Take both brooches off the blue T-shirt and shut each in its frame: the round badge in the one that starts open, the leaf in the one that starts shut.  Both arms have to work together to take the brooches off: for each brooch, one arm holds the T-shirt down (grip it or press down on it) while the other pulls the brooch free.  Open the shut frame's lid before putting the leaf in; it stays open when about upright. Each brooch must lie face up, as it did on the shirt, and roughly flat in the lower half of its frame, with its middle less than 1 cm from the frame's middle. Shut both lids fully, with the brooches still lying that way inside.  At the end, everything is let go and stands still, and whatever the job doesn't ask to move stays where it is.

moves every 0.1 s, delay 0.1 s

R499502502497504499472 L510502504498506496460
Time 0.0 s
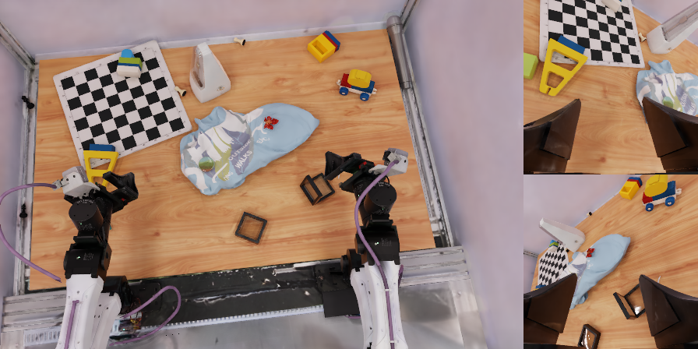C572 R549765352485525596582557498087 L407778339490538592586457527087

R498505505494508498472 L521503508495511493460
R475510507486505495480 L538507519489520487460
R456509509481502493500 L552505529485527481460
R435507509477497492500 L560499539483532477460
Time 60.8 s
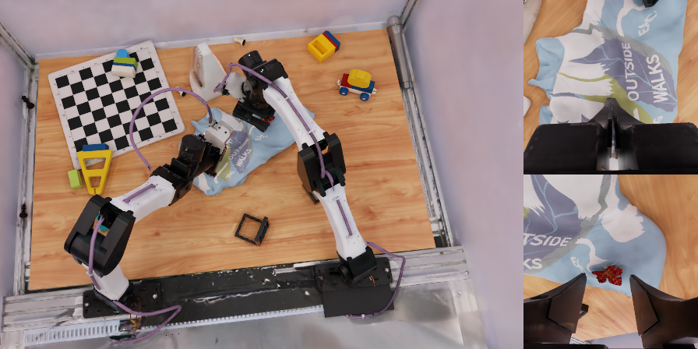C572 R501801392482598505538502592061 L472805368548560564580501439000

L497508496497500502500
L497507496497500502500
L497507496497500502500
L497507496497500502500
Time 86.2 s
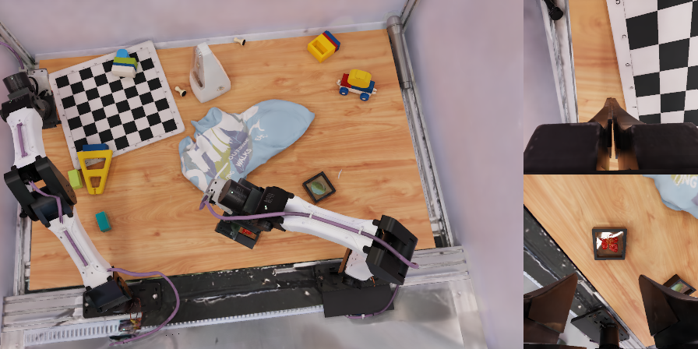C572 R492789315467593513539501592086 L347809391481589541597510522000

L502533498499499496500
L503534496497499496500
L505530495497499496500
L506527495497499496500
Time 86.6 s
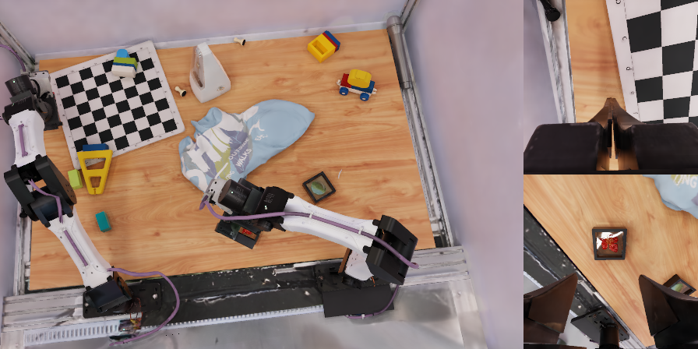C572 R492789315467593513539501592086 L347812391481589542597510522000

L508524495497499496500
L510521497498499496500
L512519498498499497500
L514519498498498497500
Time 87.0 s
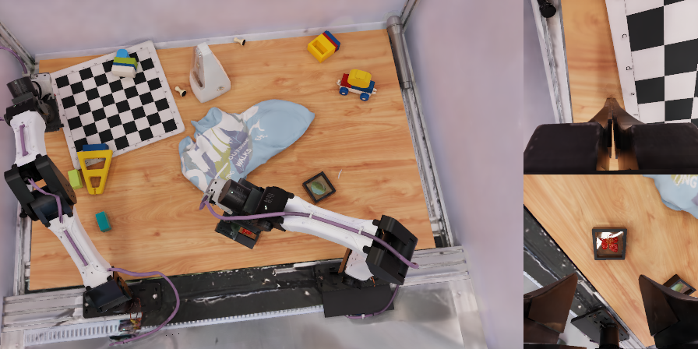C572 R492789315467593513539501592086 L347814390482589541597510522000

L515516499498499497500
L515514500
L512512499
L510511497
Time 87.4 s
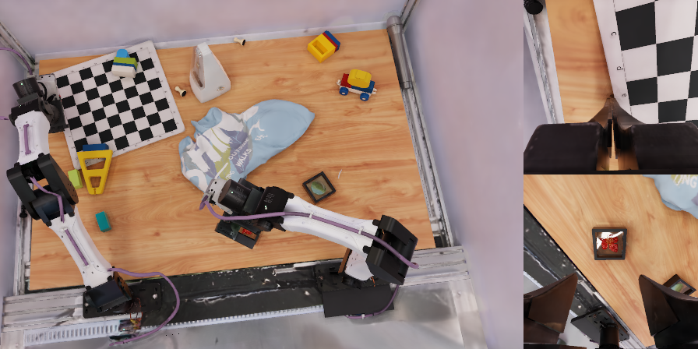C572 R492789315467593513539501592086 L350816391483590540597508522000

L508511497
L508511497
L508511496
L508511497
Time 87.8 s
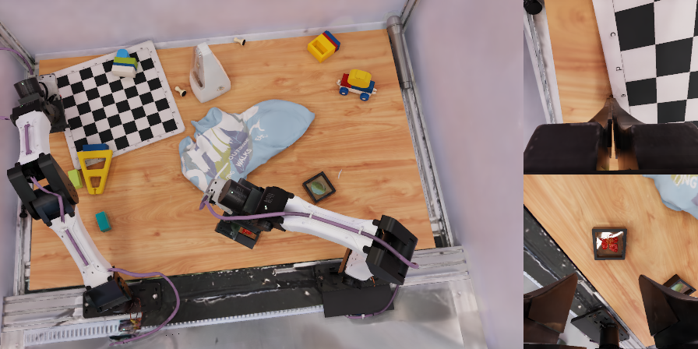C572 R492789315467593513539501592086 L351816391482590540597509523000

L508511497
L508511497
L508510497498500498500
L508510497498501497500
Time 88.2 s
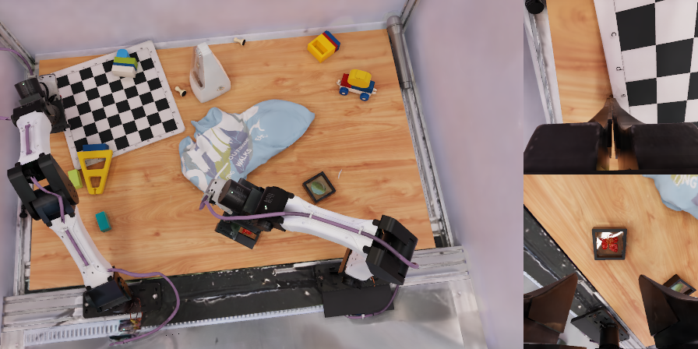C572 R492789315467593513539501592086 L351816391481589541597509524000

L507510497497501497500
L507510497497501497500
L507510497497501497500
L507510497497501497500
L507509497497501497500
L507509497497501497500
L507509497497501497500
L507509497497501497500
L507509497498501497500
L507509497498501497500
L507509497497501497500
L504505498498502497500
L501501499498502497500
L496498499498503495500
L492494500499503493500
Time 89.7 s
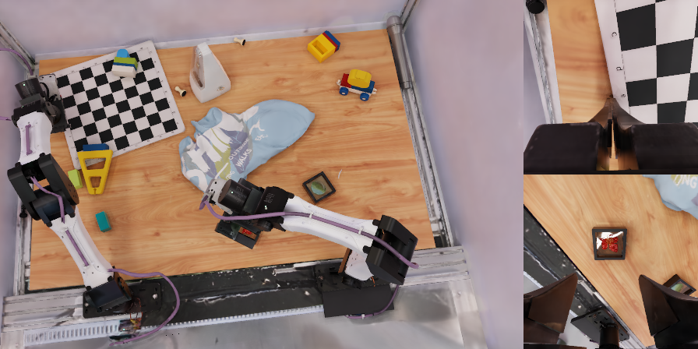C572 R492789315467593513539501592086 L351816391481589541597510524000

L487496498500502491500
L482497496502501492500
L482500496502500495500
L481503496
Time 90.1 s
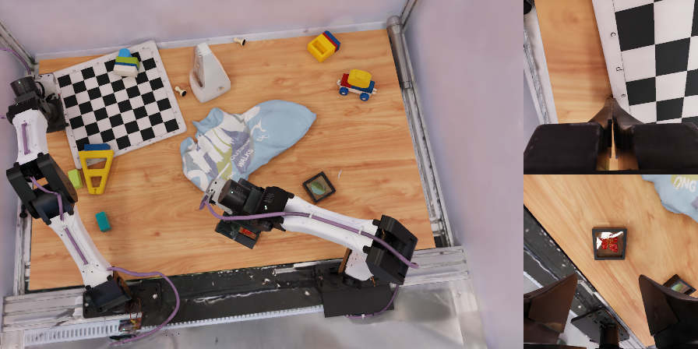C572 R492789315467593513539501592086 L352816391490591541598500522000

L481506494
L482508493
L482508493498499503500
L482508493498499503500
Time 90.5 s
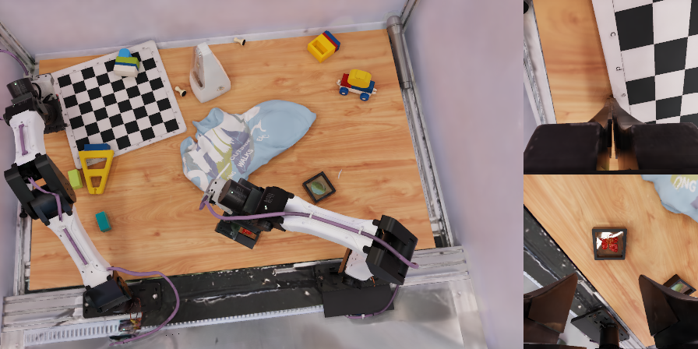C572 R492789315467593513539501592086 L352816391493590542598497522000

L482508493498499503500
L482508493498499503500
L482508493498499503500
L482508493498499503500
L482508492498499503500
L482508493498499503500
L482508493498499503500
L482508493498499503500
L482508493498499503500
L482508493498499503500
L482508493498499503500
L500500500500500500500
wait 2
L496501498
L497494499
L498486499
L499469500
L501452502500499500500
L505432506507498503500
L509421509513497507500
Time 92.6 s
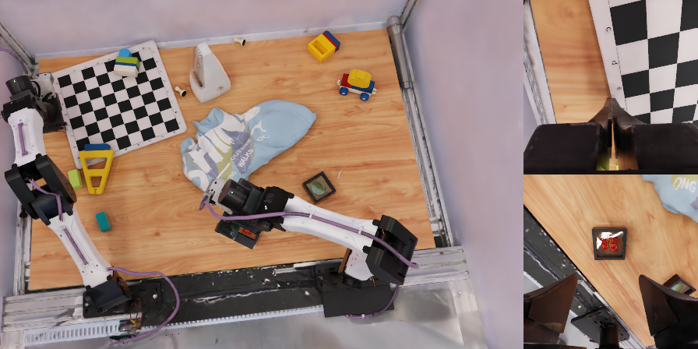C572 R492789315467593513539501592086 L353811391495591540597496522000

L519417497518497509500
L525403491523496512500
L526404482526496513540
L522412478527496513540
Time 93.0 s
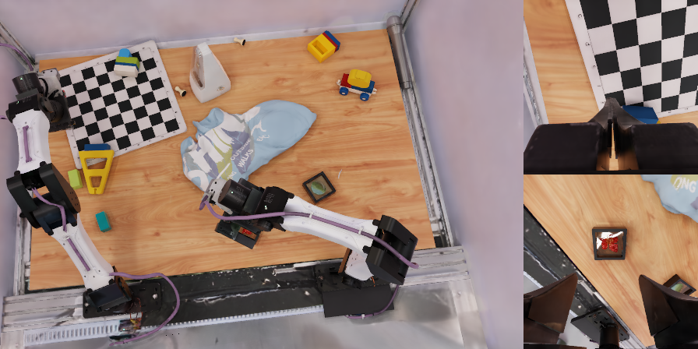C572 R492789315467593513539501592086 L365798386495589545597495522003

L515435474523496511540
L509455473517496509540
L501467483513497508540
L497472490510497508531
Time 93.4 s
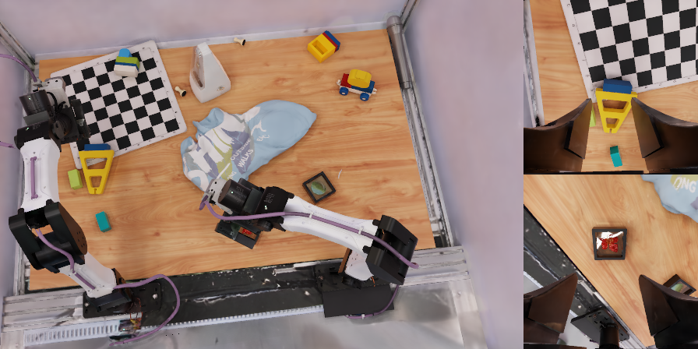C572 R492789315467593513539501592086 L376785374491582556598495521066

L491472500510497508510
L488473504509497507500
L485472507510497507500
L485472508509497507500
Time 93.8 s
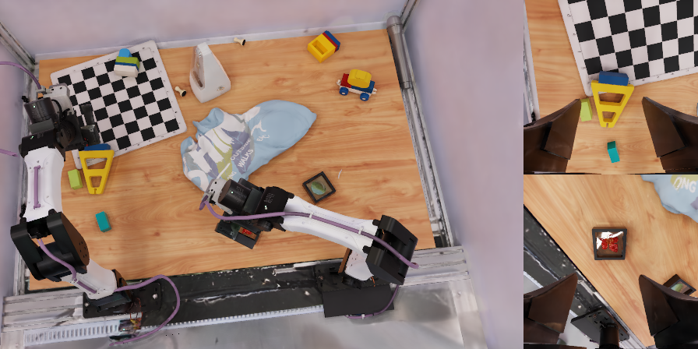C572 R492789315467593513539501592086 L379785371491582557598496521086

L485472508509497507500
L485472507509497507500
L486474507509497507500
L489478506507498505500
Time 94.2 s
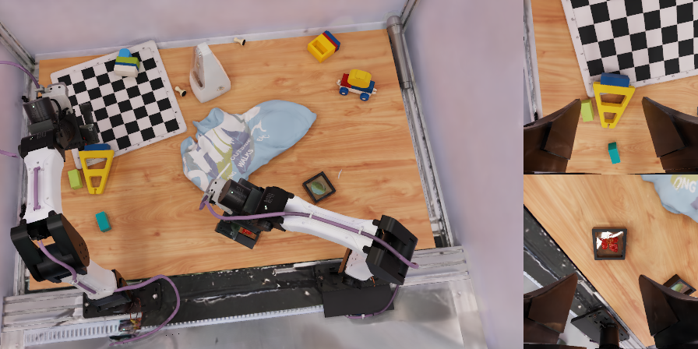C572 R492789315467593513539501592086 L378784371490581558598497522086

L492486505504499504500
L495496503
L496499502
L498500502
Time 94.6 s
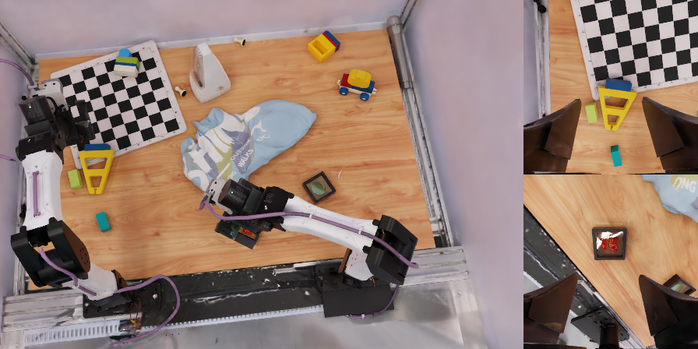C572 R492789315467593513539501592086 L376778373485576563597500523086

L499501501
L500503500
L501505500
L501505499
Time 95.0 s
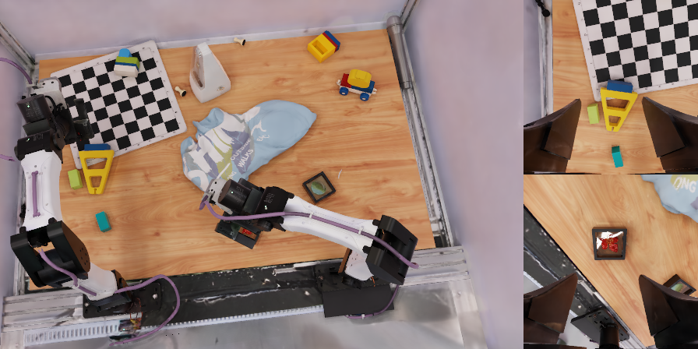C572 R492789315467593513539501592086 L375777373484575564597501523086

L501505499
L501505499
L501505499
L501504499
L501503499
hold
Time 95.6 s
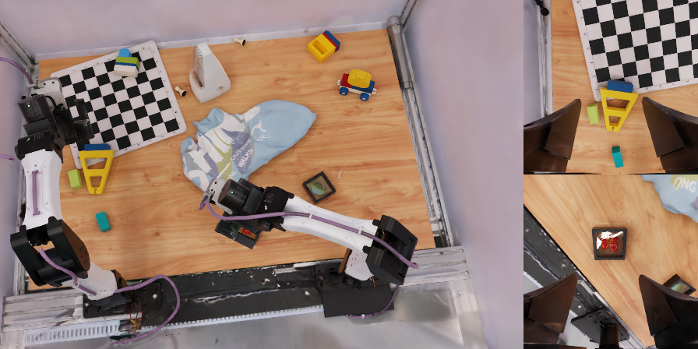C572 R492789315467593513539501592086 L375778373484576563597501523086

hold
hold
hold
hold
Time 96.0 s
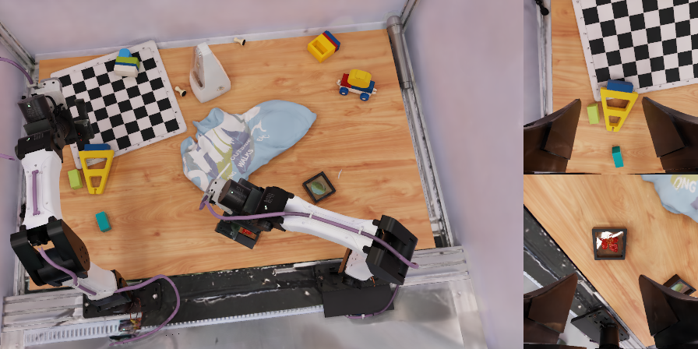C572 R492789315467593513539501592086 L375778373484576563597501523086

hold
hold
hold
hold
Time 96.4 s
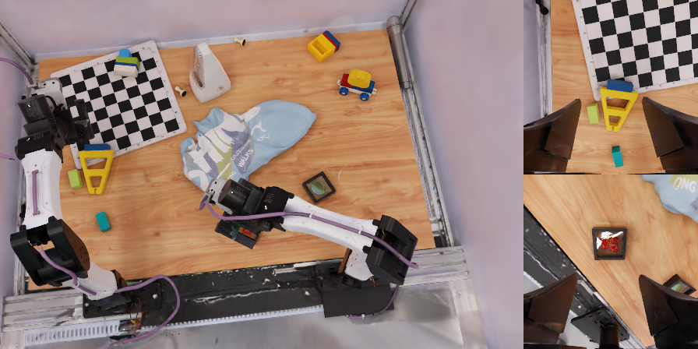C572 R492789315467593513539501592086 L375778373485576563597501523086

hold
hold
hold
hold
